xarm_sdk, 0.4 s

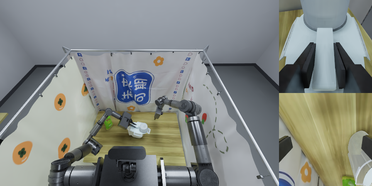R 593 -208 224, 5 18 -98, -96 28 0, 80. L 473 9 229, -20 -79 -57, -97 25 0, 19. Camera -124 -67 1369, 67 2 -74, 1 -100 -2
right.set_servo_cartesian([593.4, -208.0, 224.4, 180.0, 10.8, -106.3])
right.set_gripper_position(850)
left.set_servo_cartesian([472.6, 9.1, 229.2, -179.8, -54.9, -104.5])
left.set_gripper_position(198)

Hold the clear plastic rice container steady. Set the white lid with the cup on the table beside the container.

right.set_servo_cartesian([593.6, -208.1, 224.4, 180.0, 10.8, -106.3])
left.set_servo_cartesian([458.1, -5.4, 227.3, -179.8, -54.8, -104.0])
left.set_gripper_position(38)
